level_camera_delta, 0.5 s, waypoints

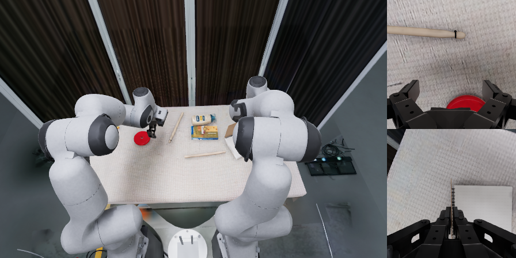R 326 977 742, 19 97 18, 40 9 -91, 3. L -210 1057 703, 8 100 3, -24 5 -97, 84. Camera 1137, 0 83 56, 100 0 0

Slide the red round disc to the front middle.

R499500502500500500497 L419506503497517506499
